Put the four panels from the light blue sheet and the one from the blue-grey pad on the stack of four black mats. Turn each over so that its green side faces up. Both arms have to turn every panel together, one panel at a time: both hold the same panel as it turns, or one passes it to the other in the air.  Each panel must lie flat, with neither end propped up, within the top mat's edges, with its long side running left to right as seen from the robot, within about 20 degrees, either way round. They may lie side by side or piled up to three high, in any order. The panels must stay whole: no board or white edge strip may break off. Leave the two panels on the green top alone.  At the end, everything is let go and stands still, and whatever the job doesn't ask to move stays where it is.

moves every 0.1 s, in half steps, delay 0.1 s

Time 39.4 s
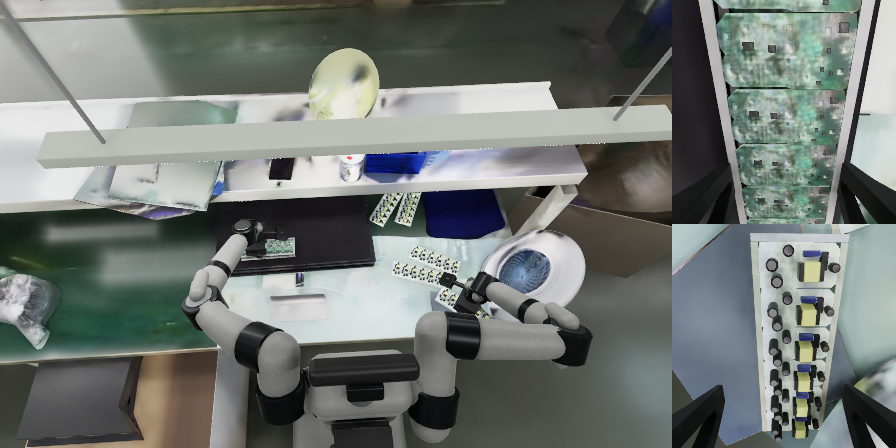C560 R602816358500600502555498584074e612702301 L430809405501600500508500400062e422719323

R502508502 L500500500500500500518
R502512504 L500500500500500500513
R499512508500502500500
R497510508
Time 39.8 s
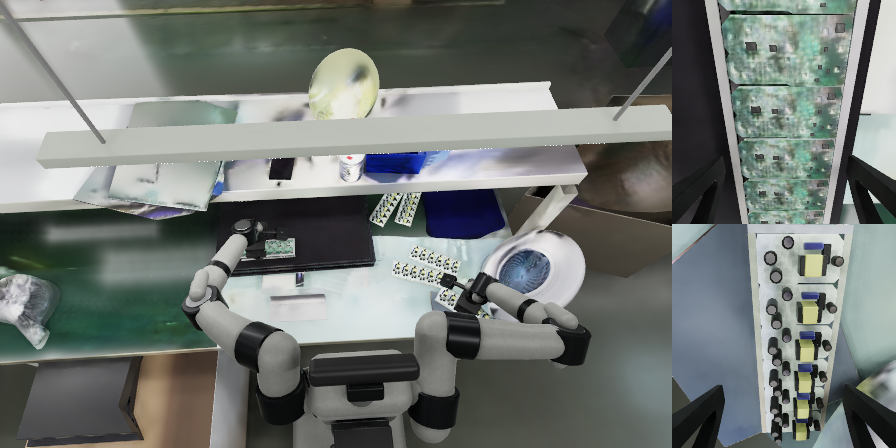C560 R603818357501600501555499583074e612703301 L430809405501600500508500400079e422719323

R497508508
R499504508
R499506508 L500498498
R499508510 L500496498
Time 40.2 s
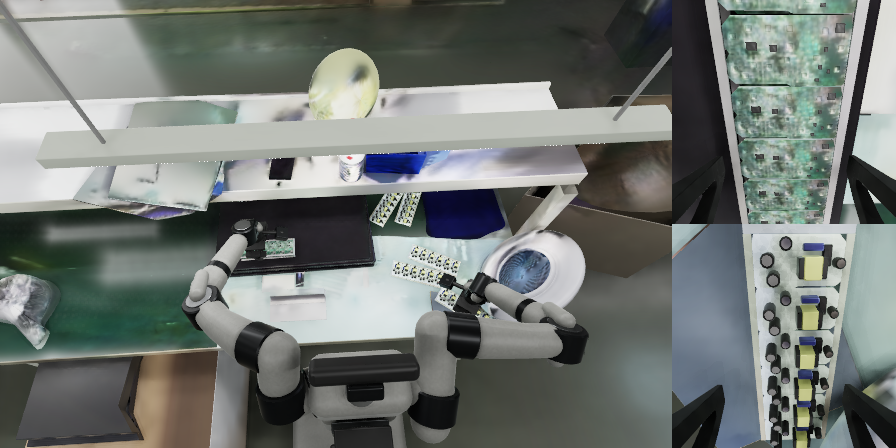C560 R603820358501600500556499583074e612705302 L430809405501600500508500400079e422719323

R499510510 L500494498
R499508510 L500492500
R499508510 L504492500
R497508510500502502500 L502492498
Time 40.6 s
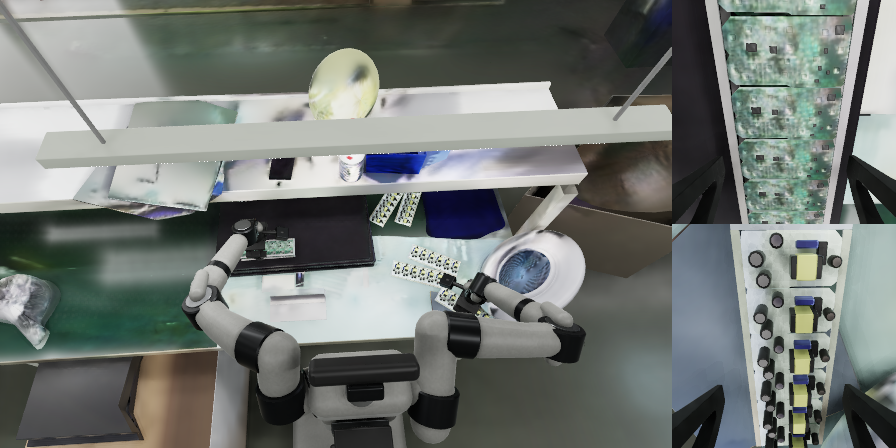C560 R604821358502600500556499583074e612707303 L430809405501600500508500400079e422719323

R495506508 L502494498
R496506506 L500492498
R496508504 L500492498
R496510504 L500490500
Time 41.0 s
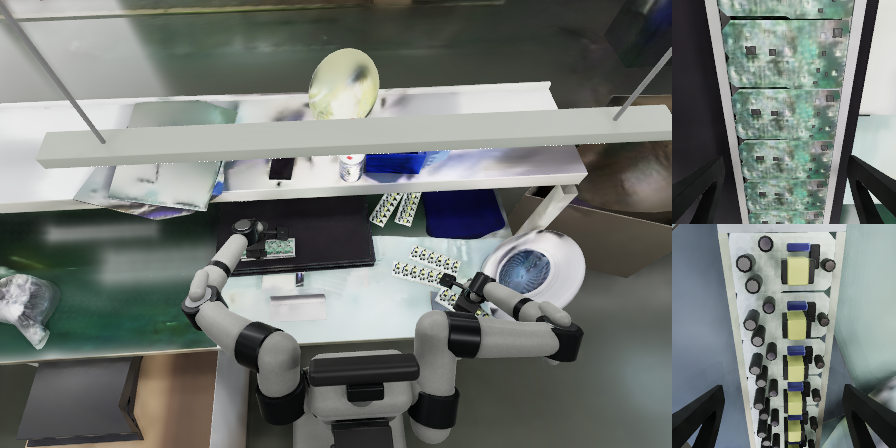C560 R604823359502600500557499582074e611708304 L430808405501600500507500400079e422718323

R494510504 L500490498
R496510506 L500490498
R496510506 L500492498
R498510506 L500492496
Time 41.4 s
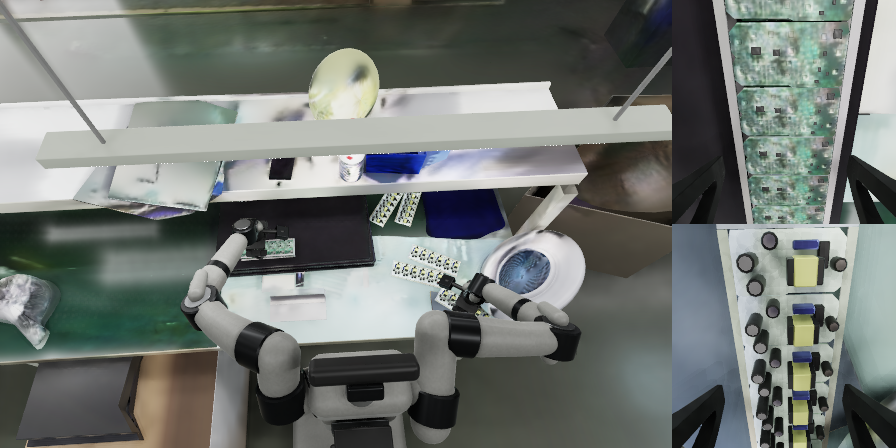C560 R604825359501600499557500582074e611710304 L430807405501600501507501400079e421718323

R495506508 L500494496
R495506508 L498490496
R497504510 L498486496
R498506506 L498484498
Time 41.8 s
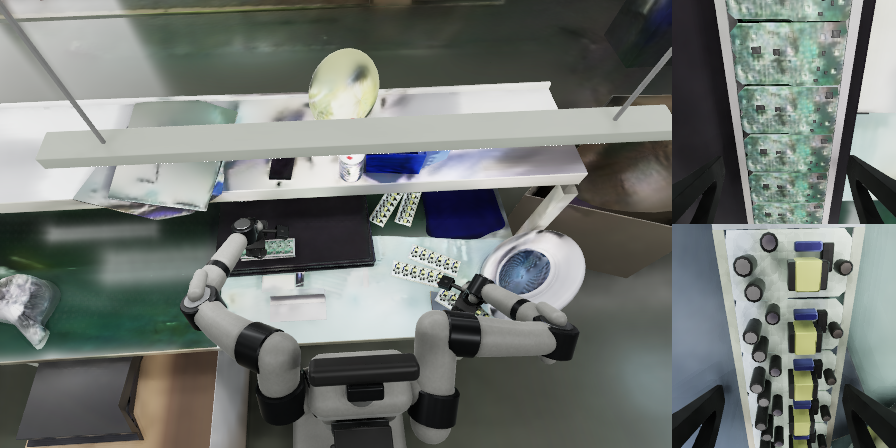C560 R603827359501600499557500582074e611711305 L430806405502600501507501400079e421717323

R498502506 L500488498
R495502508 L500494496
R495504508 L500496496
R497506508 L500496496
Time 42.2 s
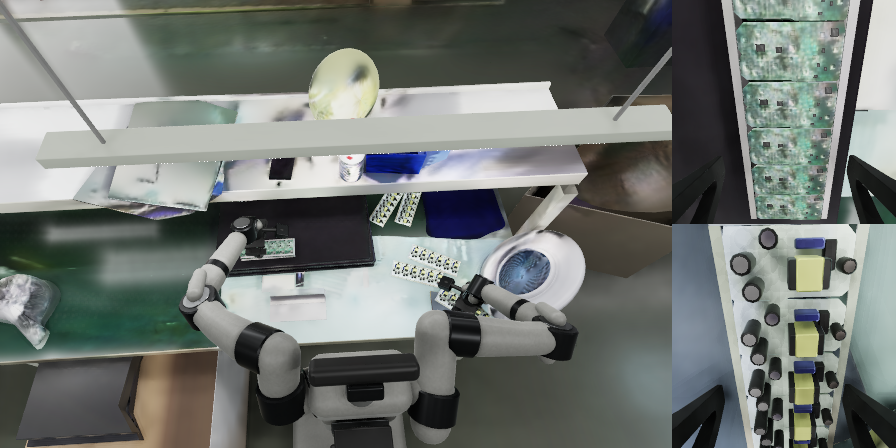C560 R604828358501600499557500582074e611712305 L430805405501600501507501400079e421717323

R495506508 L500498496
R500500500500500500500 L500500500
hold
hold
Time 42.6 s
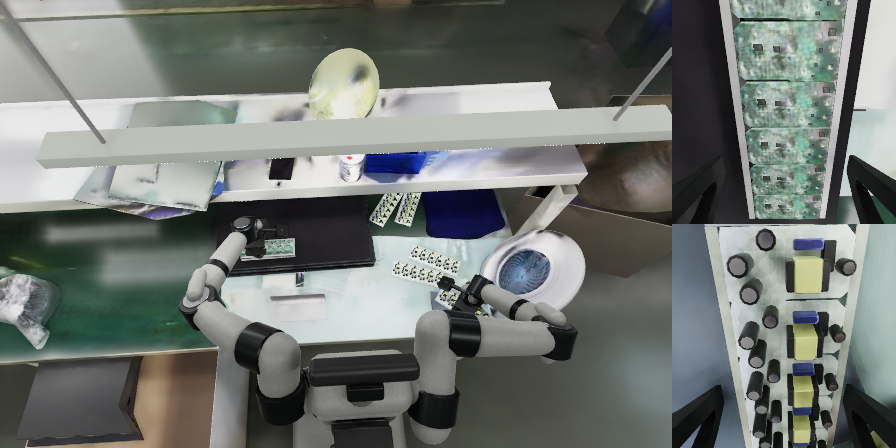C560 R604828359501600500557500582074e611712305 L430805405501600500507500400079e421717323

R498500504
R498500504502500500484 L496500500
R498502502500500500484
R498502504500500500490
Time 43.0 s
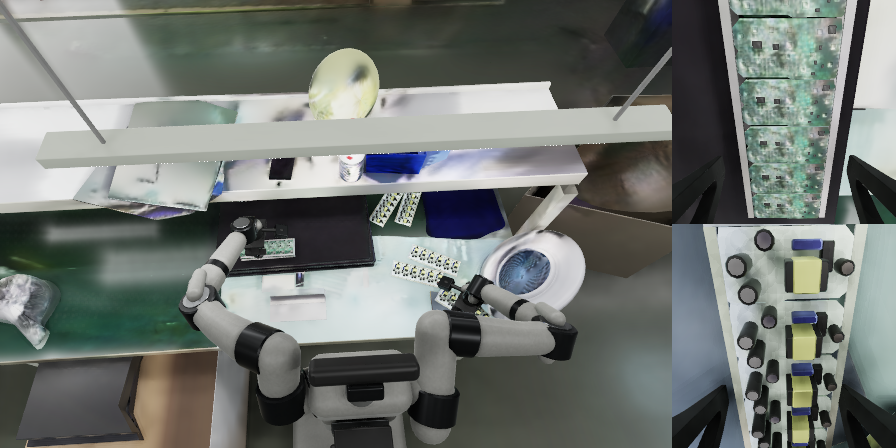C560 R604828359502600500557499582066e611712305 L430805405501600500508500400079e421717323

R498502502
hold
hold
R493496492500500502506 L499484492500500496500
R485492479 L499470484501500492500
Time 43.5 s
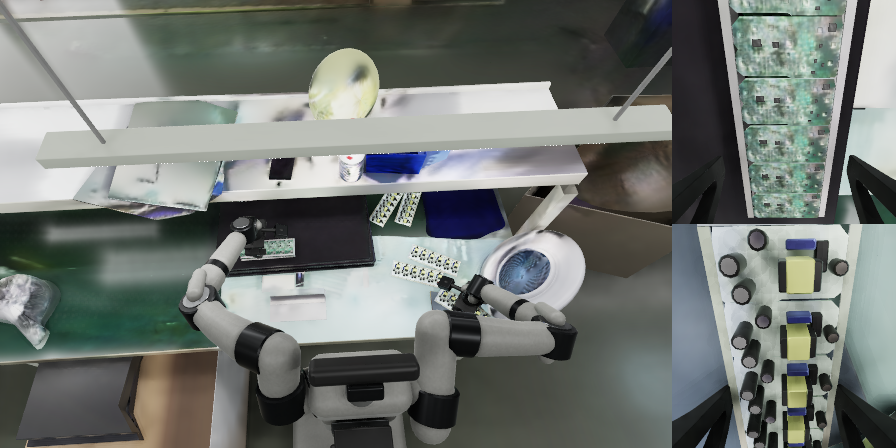C560 R604828359502600500557499582063e611711305 L430805405502600500508500400079e420716322

R474472466504498506500 L503466484503502484500
R467452460503496512500 L507474484503502478500
R474446470505496512500 L511482487503500478500
R479444491509494519500 L517484483502500474500
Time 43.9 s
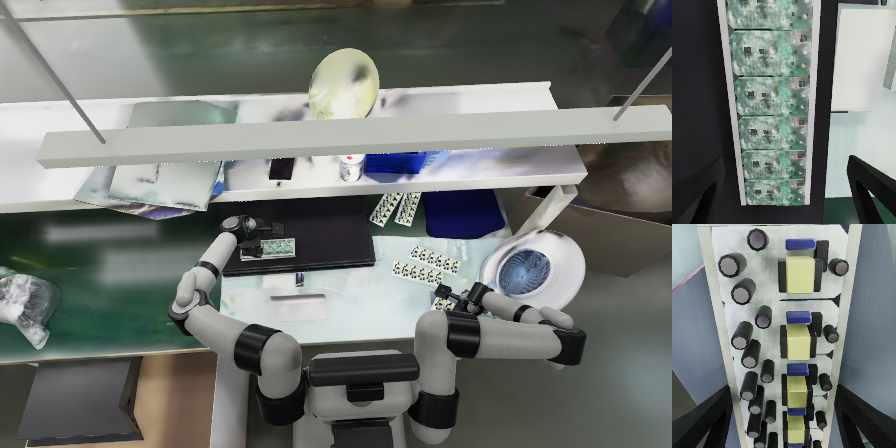C560 R598824350497600499555503583063e612705301 L431798402513599501507500400079e417713318

R472444500512490531500 L525486478502502468500
R466444498510488537500 L530486476502502466500
R466442500510490537500 L530486474504500466500
R453442509510488537500 L538488472504500466500
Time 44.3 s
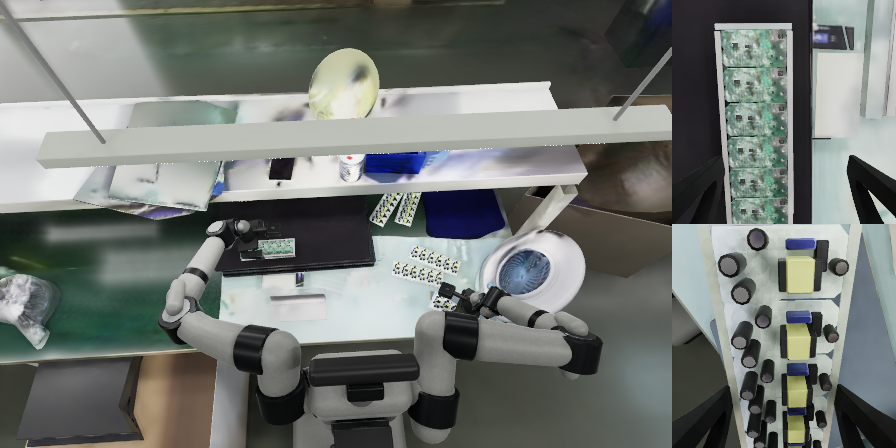C560 R593814349476597506548507587063e612696295 L436794398534594502507500400079e413712314

R449440515510488537500 L540488473502500466500
R443442520510488537500 L542490473502500466500
R444446522510490535500 L544490475504500466500
R465464516507492522500 L529496482501500480500
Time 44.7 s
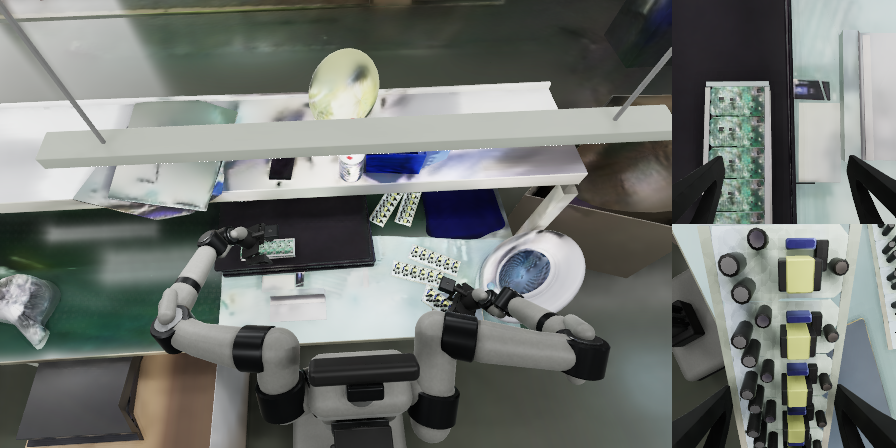C560 R581804351452587508538512592063e611691292 L444791393556583504507500400079e410713309

R463466520507492520500 L529498482501500480500
R450460525508492527500 L539492480504502474500
R452460527508492525500 L533496480501502478500
R448464529509492523500 L533498482501500480500
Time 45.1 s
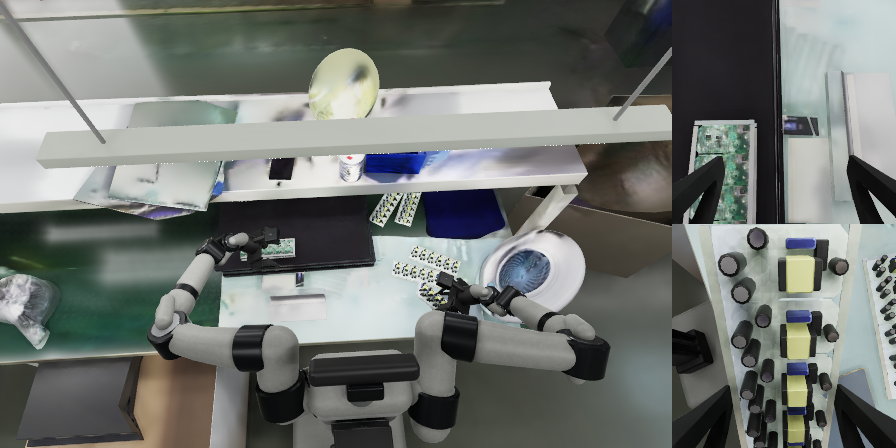C560 R574798354438578509532514594063e611691293 L450790390568573504506500400079e408714306

R442464530508490527500 L541492483504500476500
R440462530510490527500 L539494482504500476500
R440468530508490525500 L537498482501500478500
R436470530508490525500 L539496482502500476500
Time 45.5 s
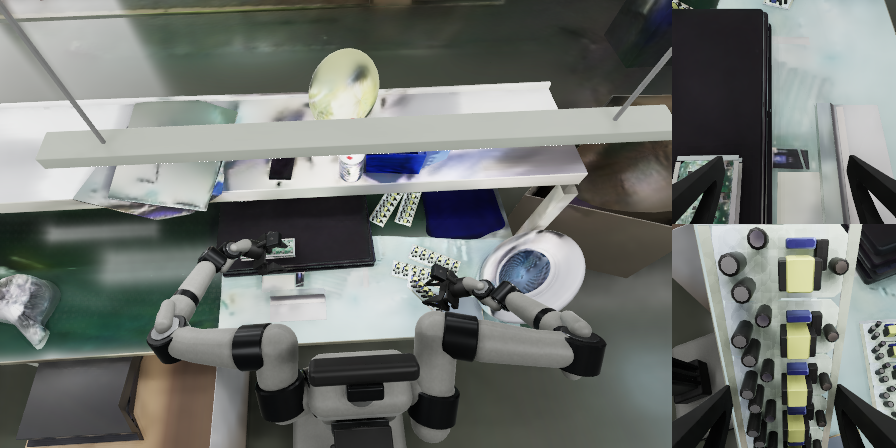C560 R563792359426567509524514596063e612694295 L457789386578562505506500400079e408717305

R432468532508490527500 L541494483502500476500
R430470528506490526500 L539498482502500476500
R430474528506490526500 L541498485504500476500
R426472529508490529500 L543498485504500476500
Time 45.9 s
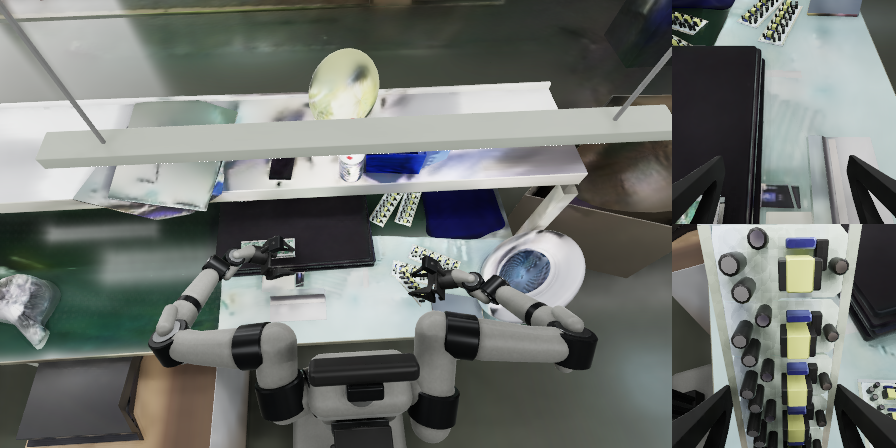C560 R551787365416554508517512598063e612700299 L464788383587549505506500400079e407720303

R424476527508490529500 L545496485502500476500
R426478525508490527500 L545494487502500474500
R424476525508490527500 L547494487502500474500
R451482515505494518500 L531498490501500484500
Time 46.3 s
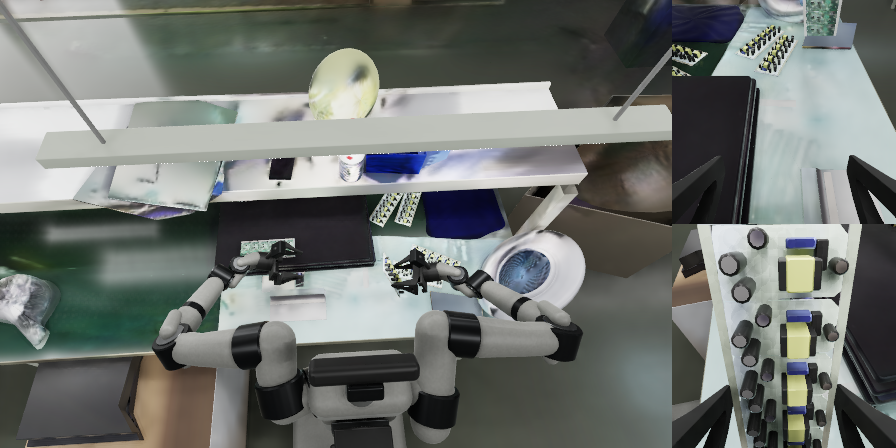C560 R537784370408538505509509599063e611709305 L470788380593535506507500400079e408725303

R451484515505494518500 L531498492501500484500
R443482520507492522500 L539492492503500478500
R424478523508490529500 L545496489504502474500
R417478517508488529500 L543502487502500474500
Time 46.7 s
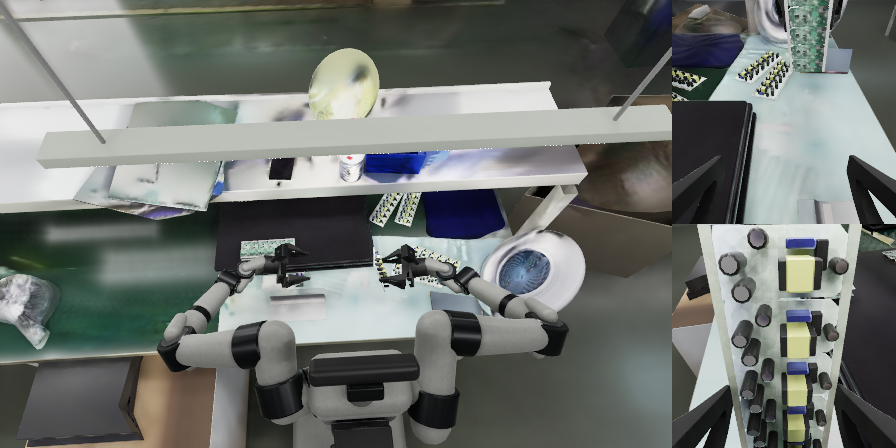C560 R527782374404526503504507600063e609718309 L476787379597523506506501400079e409730303

R423482515508490529500 L541500491502500474500
R429482513508490527500 L537502492500500476500
R455488507505492516500 L522500495501500486500
R466490504505496510500 L524500498501500492500
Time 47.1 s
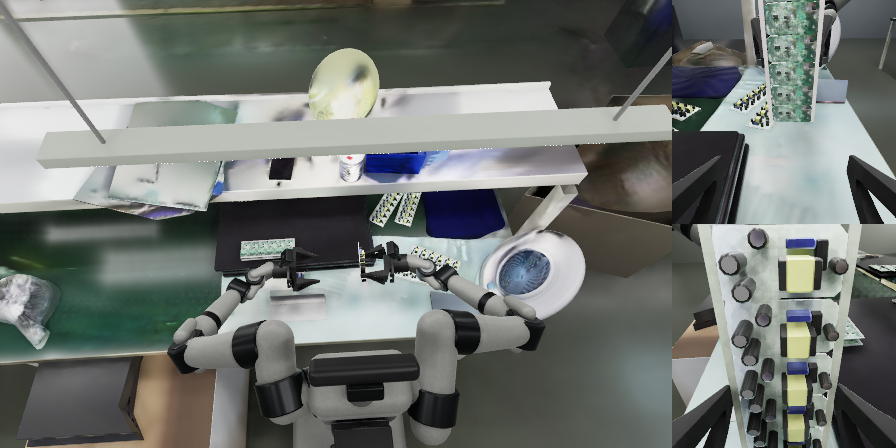C560 R513780377401510497498503600063e604730314 L484787377600508506506500400079e411737303

R468488504505496508500 L528500500501500492500
R464488506503496510500 L532500498501500492500
R466488504503498508500 L526502496500498494500
R476492504504498506500 L520502497500498496500
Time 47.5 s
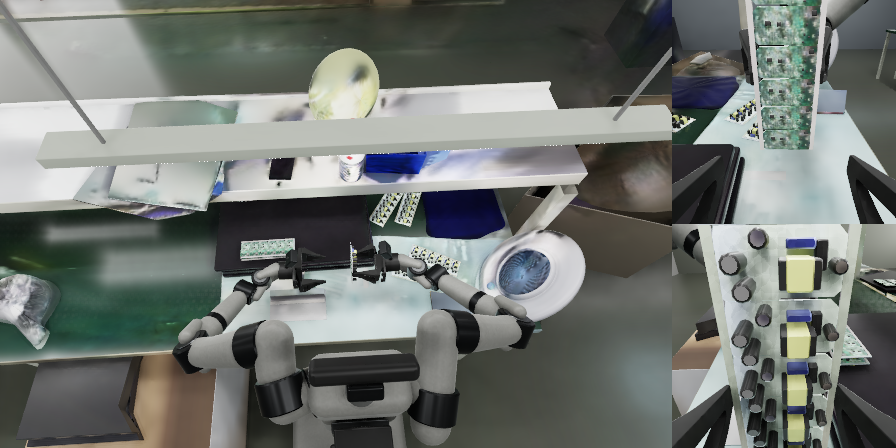C560 R507779377400505495495502600063e601735316 L488787377600504506506500400079e413740303

R482492505504500506500 L520500497
R486492505 L520500495500502494500
R488490503 L518502493
R488490505504498504500 L516500495
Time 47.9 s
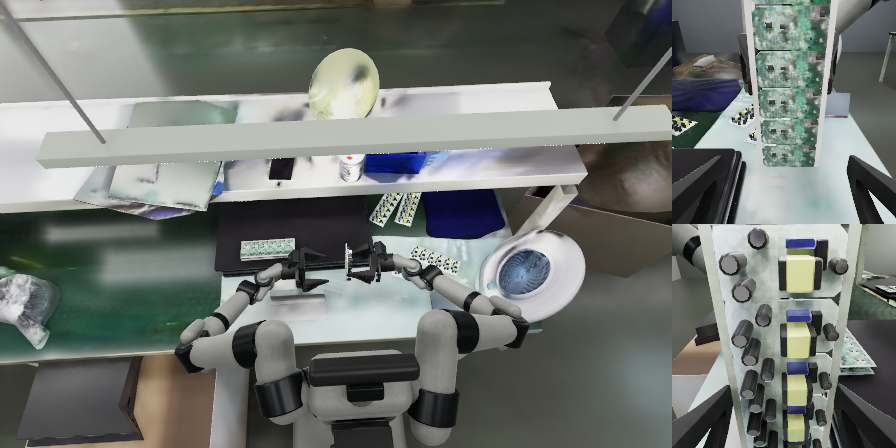C560 R503779377400502495495501600063e599738317 L490787377600502506506500400079e414741304

R488490505 L512502497
R486490505 L514500497500500496500
R490490501 L512500497
R496492504 L508502497
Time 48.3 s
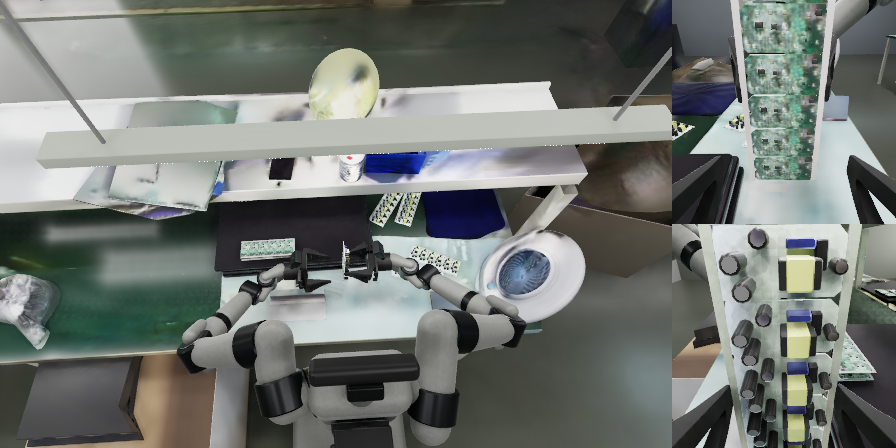C560 R501779377400501494494500600063e598739318 L492787377600501506506500400079e414742304

R498492502 L504502496
R498492502 L504500498
R498492502 L504500498
R500494502 L504500498
R500494502 L504500498
R500496502 L504500498
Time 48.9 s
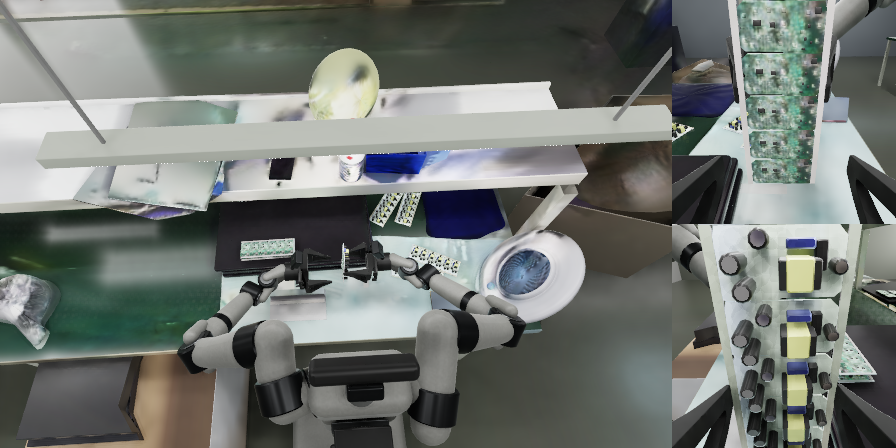C560 R501779378400501494494500600063e598739318 L492787377600500506506500400079e415743304

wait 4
L522500505502500502500
L541500511504500506500
L554498507
L552492507
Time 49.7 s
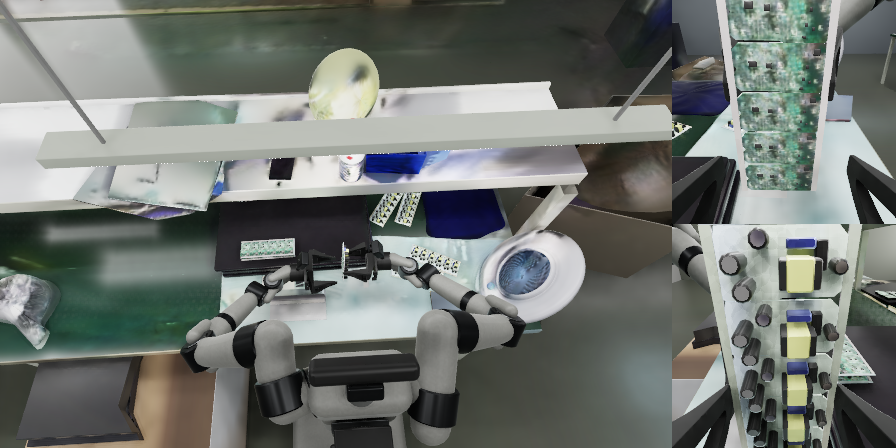C560 R501779378400501494494499600063e598739318 L498789377600502507507501400079e416744305

L534492508
L518494505
L504496504500500500479
L500498502500500500479
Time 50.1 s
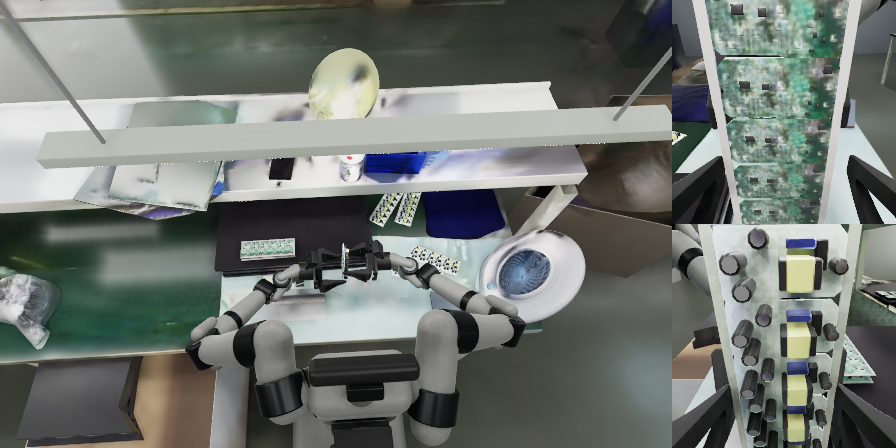C560 R501779378400501494494499600063e598739318 L503788377600501506506501400075e418746306

L500498502500500500488
hold
hold
hold
R500500502500502502514 L500498500500502502506
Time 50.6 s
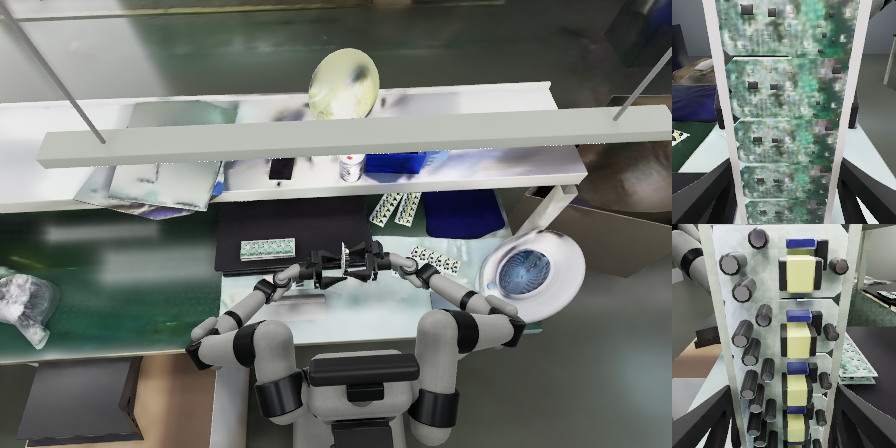C560 R501779377400501493493499600063e598739318 L503788378600501508508501400063e418746306

R500500502500502502512
R500500502500500500508
hold
hold
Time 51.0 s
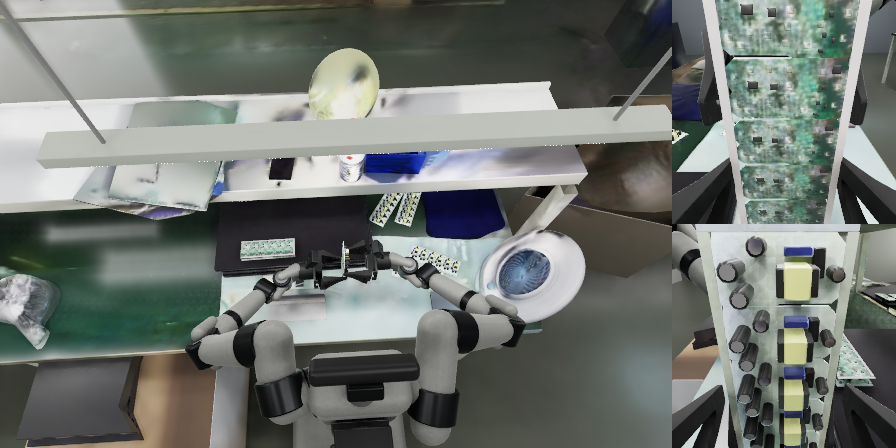C560 R501778378400500494494499600073e598739318 L503788378600502507507501400063e418746306

hold
R520502499 L480500503500500504500
R542504503 L460502503500500506500
R566510506498502494500 L455504507499498518500
R578518509499504486500 L459504511498496528500
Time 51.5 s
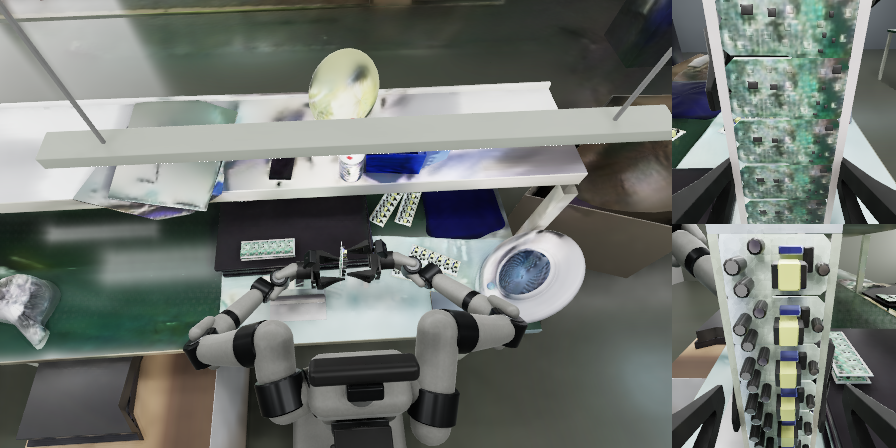C560 R505778378400500494493499600073e599738318 L500788377600505505505501400063e417743306

R564516506499502486500 L471496512500498526500
R555514510497502478500 L473500514500500530500
R552514509498504468500 L471508514498498536500
R557512512498506464500 L469504520497498540500
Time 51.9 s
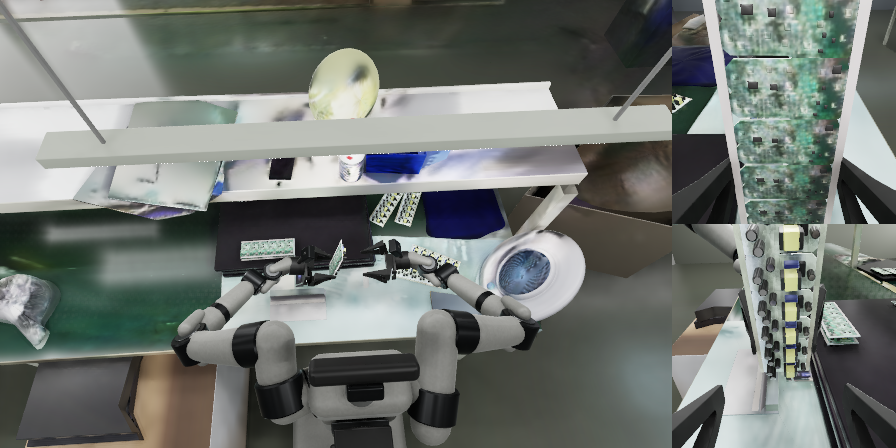C560 R517782380401513496496502600073e603732315 L495789379597525505505500400063e413734307

R555516510498506464500 L468500526499498540500
R555524510496506464500 L472502528499498540500
R553522511496506464500 L476504527500498538500
R553520511498506464500 L480504529500498538500
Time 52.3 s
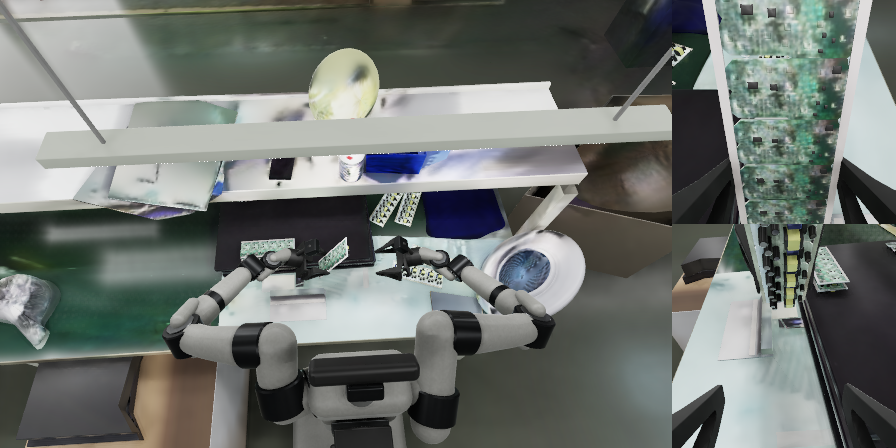C560 R528787382407537500502505600073e607721314 L489791383586551505506499400063e412725309

R551522511498504464500 L482506529500498538500
R551524511496504464500 L488504531500500538500
R549524511496506464500 L492504534500500538500
R549526511498506464500 L492506534500500538500
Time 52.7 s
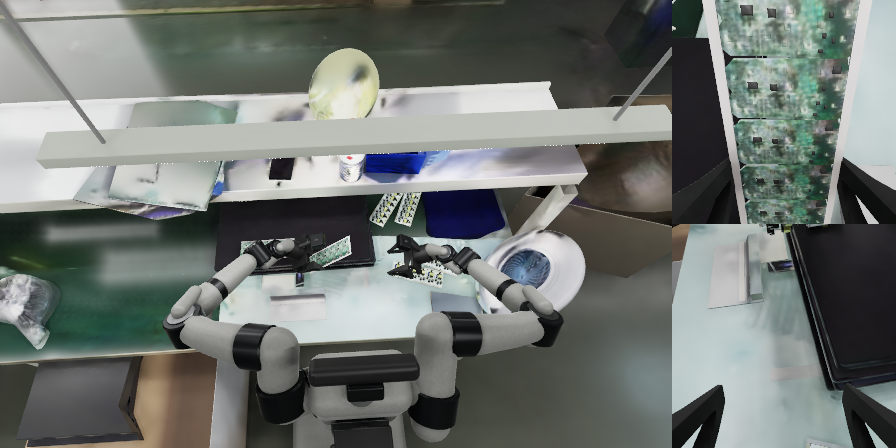C560 R539792384419559501507507600073e607715313 L485793388568573505508499400063e414719314

R547526513498506464500 L490510533498500538500
R543528511498506464500 L490514533498500538500
R539526511498504464500 L492516536498500538500
R533526510498504466500 L496516534498500538500
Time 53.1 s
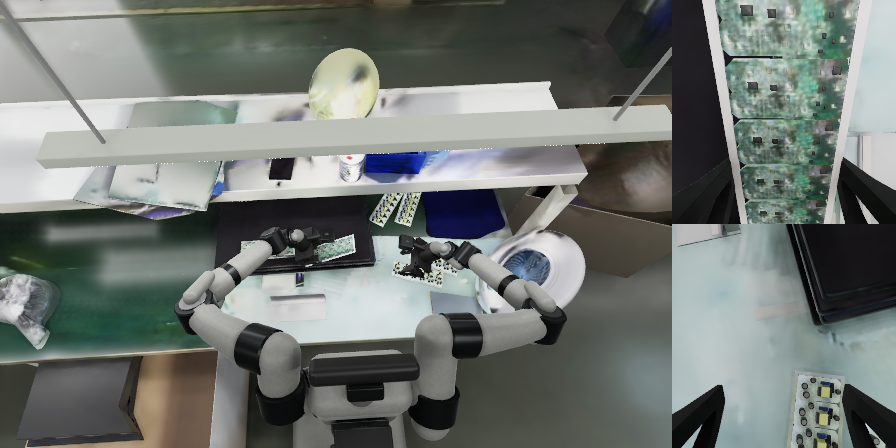C560 R550799386438578503514507599073e607711314 L482796394545589503507499400063e420716321

R531526512498504466500 L496516534498500538500
R531528512498504466500 L498518532498500538500
R527528512498504466500 L498520532498500538500
R529530512498506466500 L500532536498500536500
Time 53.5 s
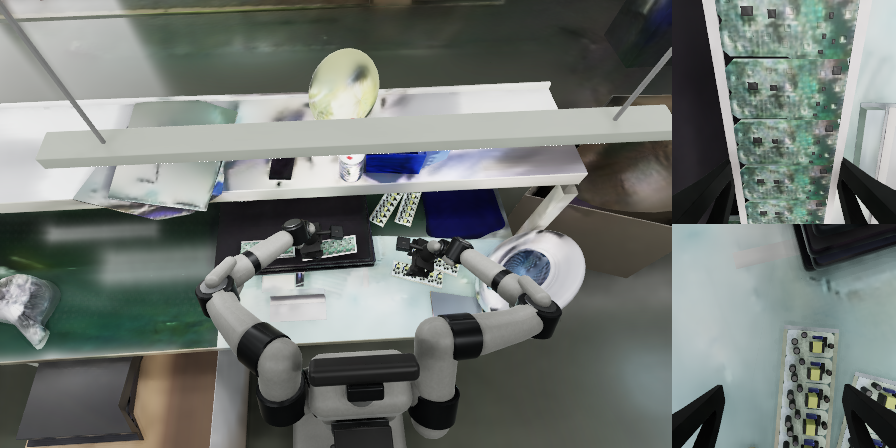C560 R557805388459591503518505598073e605711317 L480801400519598501508499400063e431715330

R527530510498506466500 L501540540498500534500
R514516507499502478500 L504528524499500520500
R507512508499502482500 L509526515
R513514509499504478500 L503532516
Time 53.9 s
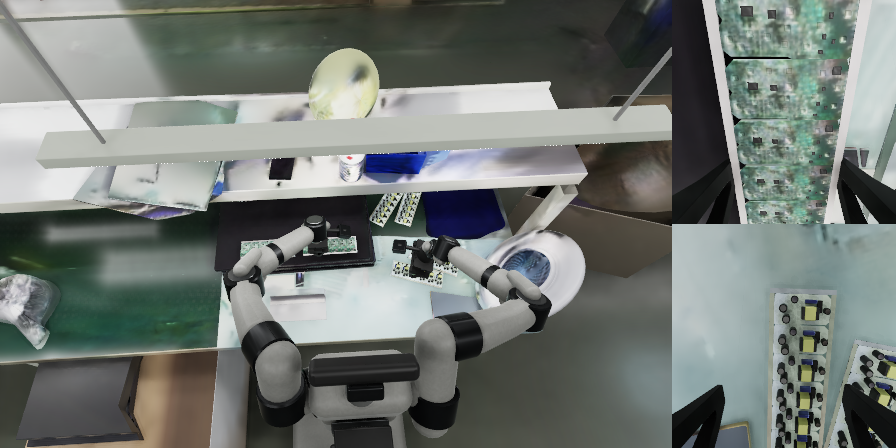C560 R561810389478597502522503597073e601713321 L481806406500600500507500400063e443717337

R512518505497504478500 L491536517
R506520504499500484500 L498530504
R506518506501500488500 L506516500
R508516503499502490500 L506506502
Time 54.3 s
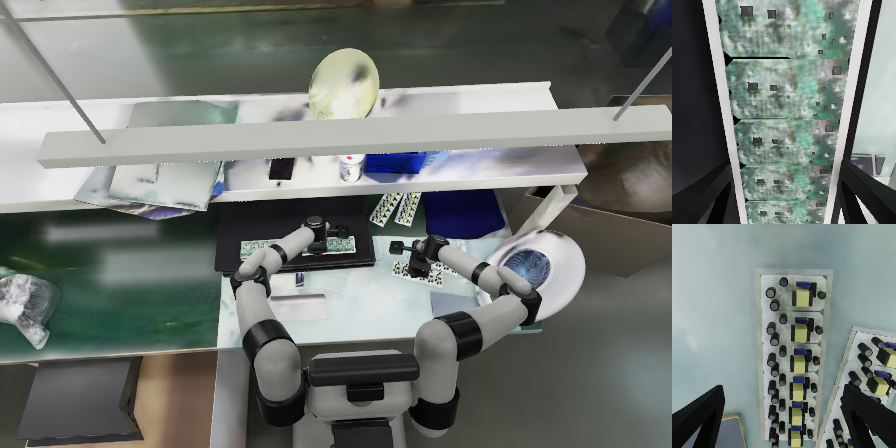C560 R563814390490599501524501597073e598715325 L480811408499600500508500400063e446720338

R506514500499502492500 L498506504
R504514498501500492500 L496508502
R504514498501500492500 L498508502
R504512500498500494500 L498508502
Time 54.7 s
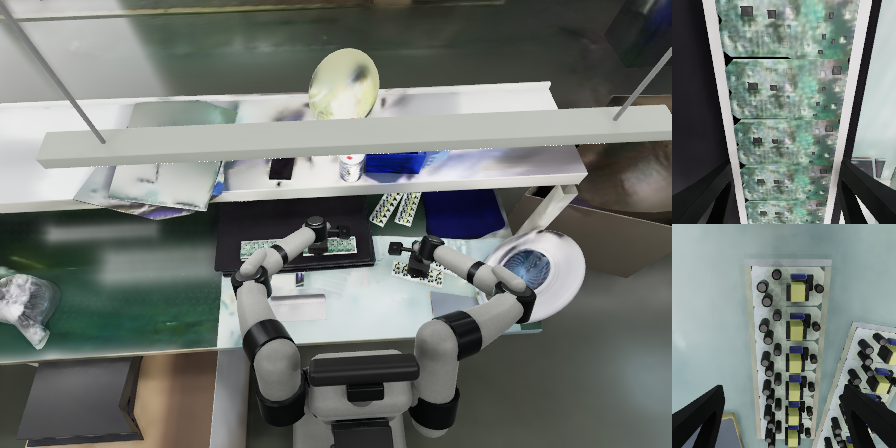C560 R564816391495600501525500597073e596716326 L480812408499600499507500400063e446721338

R504510502498502494500 L498506502
R504510498 L498506502
R502508496 L498506502
R504506496 L498506502
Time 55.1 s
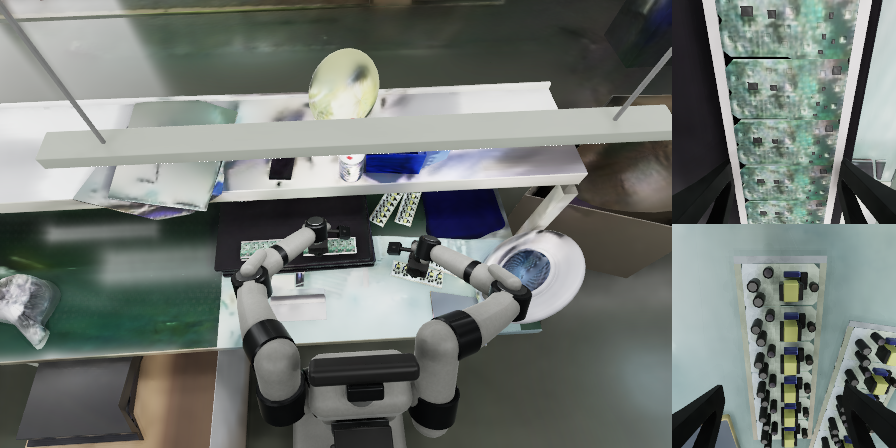C560 R564817392498600501526499597073e595717328 L480812408500600499507499400063e446721338

R502504496 L500504502
R502502496
R500502496
R500502496
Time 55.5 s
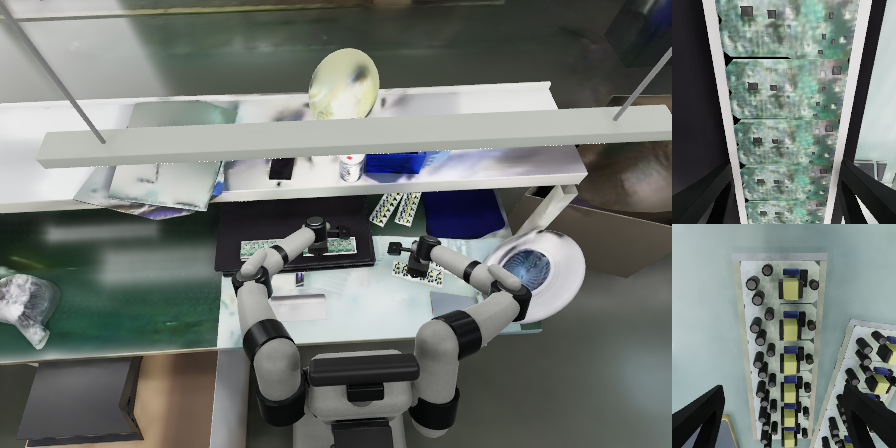C560 R565818392499600501526499596073e595717328 L480813408500600499508499400063e447721338

R500502496
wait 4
R500504500 L500500500500500500517
R500510500 L500500500500500500517
R500512500500500498500 L500500500500500500512
R500512500
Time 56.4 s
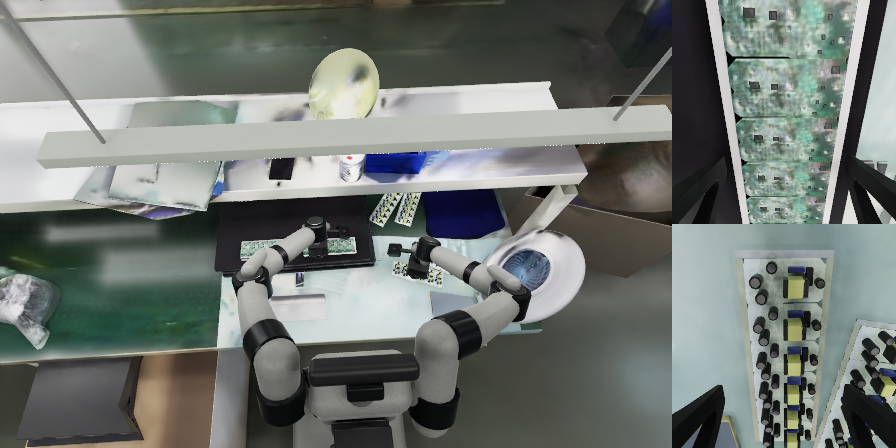C560 R565819391499600501526500597073e595718328 L480813408500600499508499400078e447721338

R500510502
R502510502 L500498498
R502510502 L498496498
R500510504 L498494500
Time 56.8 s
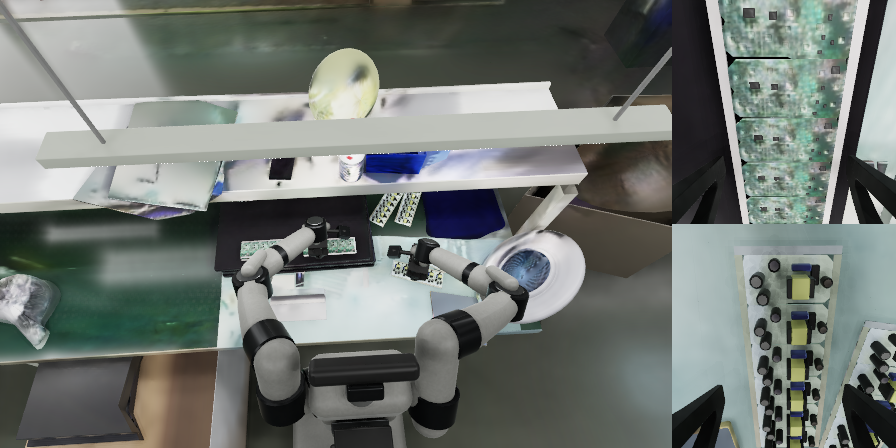C560 R565821390500600500526500596073e594719328 L480813408500600499508499400078e447721338

R500510504 L500492500
R498510504502500498500 L502492498
R498510506 L502492498
R496510506 L500492498
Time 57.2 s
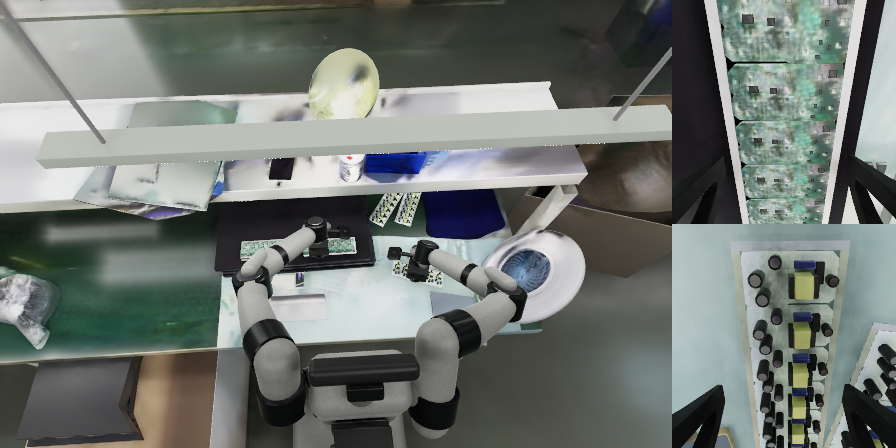C560 R566823390501600500526500596073e594721328 L481813408500600499507499400078e447721338

R500512504 L496490500
R500510504 L498490500
R500510506 L498490500
R498510506 L498490498
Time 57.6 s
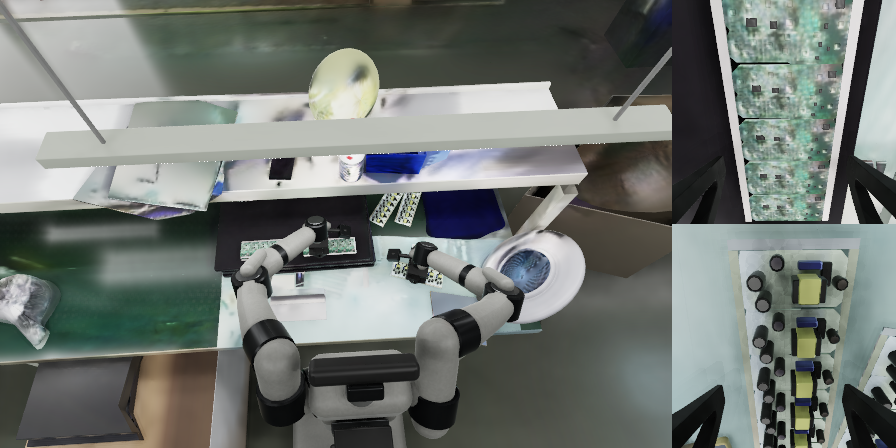C560 R566826390502600500527500596073e593722329 L481811409501600500507500400078e446721338

R498510506 L498492498
R496506506 L498492498
R497504508 L498490498
R497502510 L498486498
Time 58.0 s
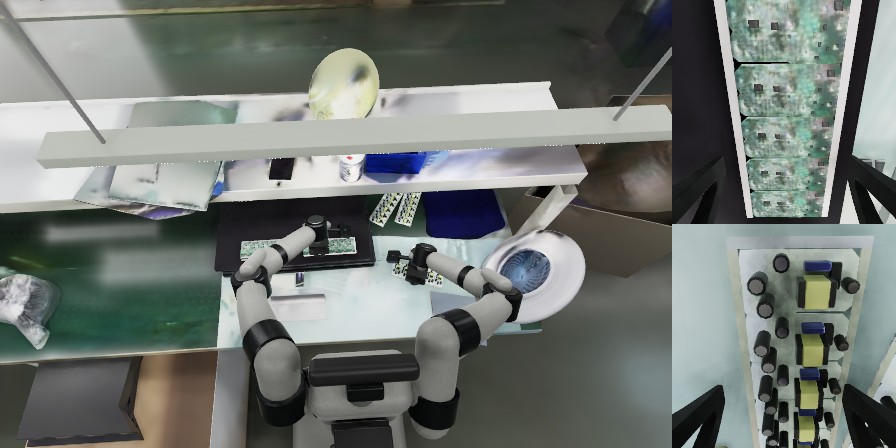C560 R566828389502600499527500596073e593724329 L481811409501600500507500400078e446720338

R497504510 L496486498
R497502508 L496490498
R497502508 L496494496
R498504506 L496498496
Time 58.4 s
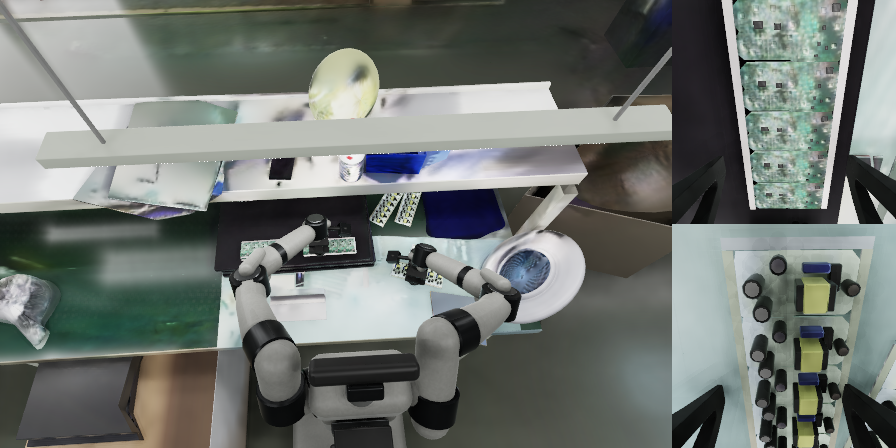C560 R566829389502600500527500596073e592724329 L481809409501600500507500400078e446719338

R500500500500500500500 L500500500
hold
hold
R500498504
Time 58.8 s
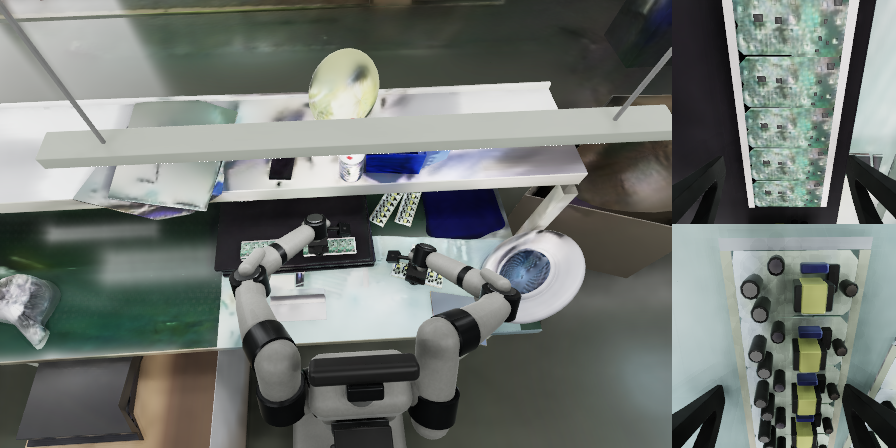C560 R566829390502600500527500596073e592724329 L480809409501600500508500400078e446719338

R498500504500500500484
R498500504500500500484
R498500502502500502492
hold
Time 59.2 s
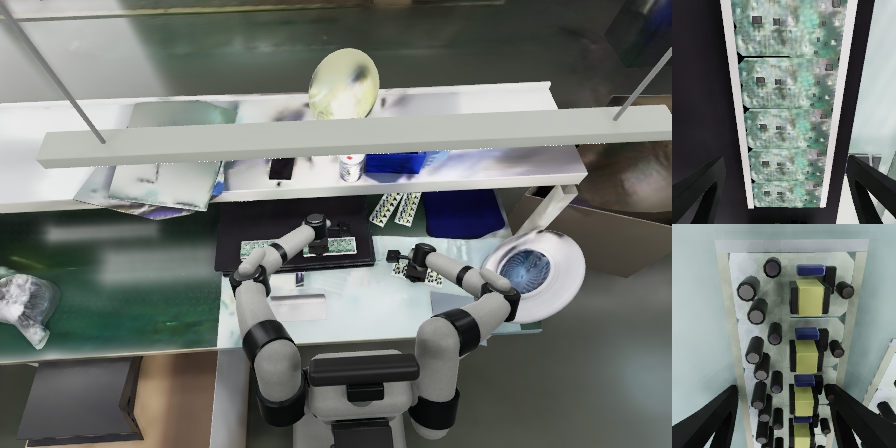C560 R566829390502600500527499596057e592724329 L480809409501600499508499400078e446719338

hold
hold
hold
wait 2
R500498500
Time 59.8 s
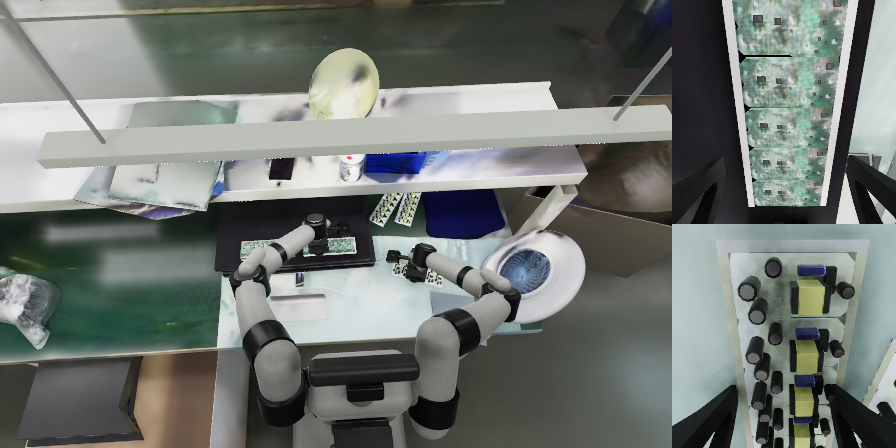C560 R566829390502600500526499596057e592724329 L480809409501600500508499400078e446719338

R500496500
R500494500498500500517
R500492500498500500517
R498468504500500500510
R498446504
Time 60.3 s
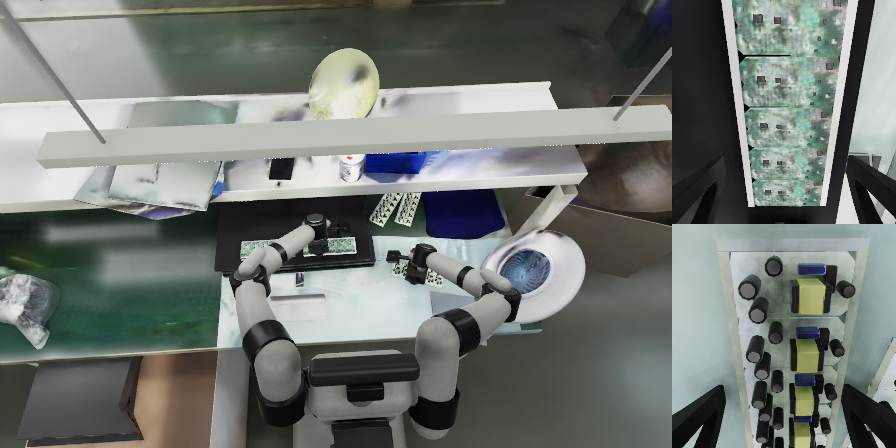C560 R566828390501600500526499597073e593723329 L480809409500600499508499400078e446719338

R499428510
R505426512502500500500
R504462506
R506494500
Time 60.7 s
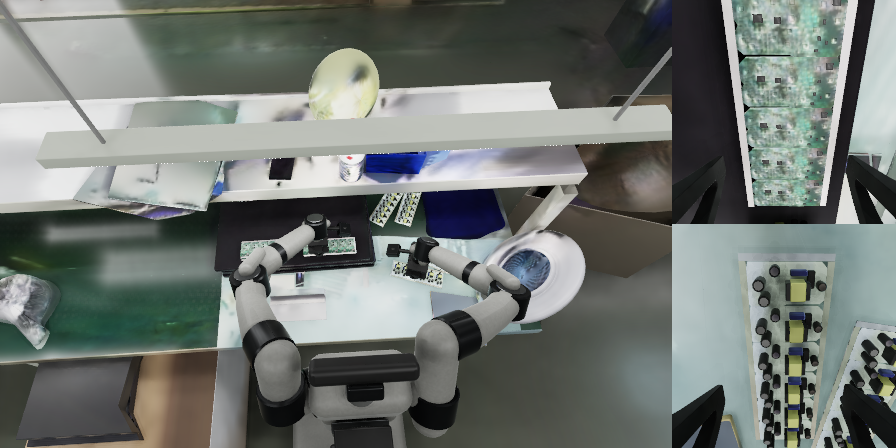C560 R564817391500600502525498597073e595717328 L480809409500600499508499400078e446719338

R502510496
R504514496
R500512500
R498510502
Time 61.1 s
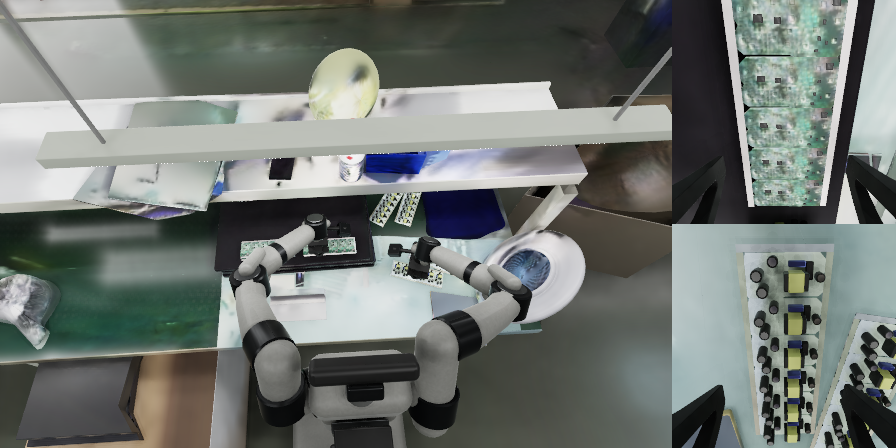C560 R566818391501600501526499597073e595717328 L480809409500600499508499400078e446719338

R498504504
R500500504
R500498504
R500496504
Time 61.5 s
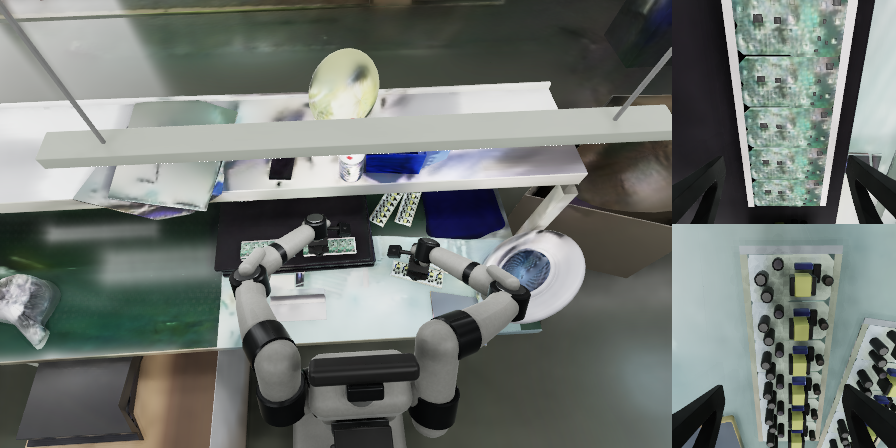C560 R565819390500600500526500597073e595718328 L480809409500600499508499400078e446719338

R500496506
R500496506
R500498504
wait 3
R502504502
R502510502
R500512502
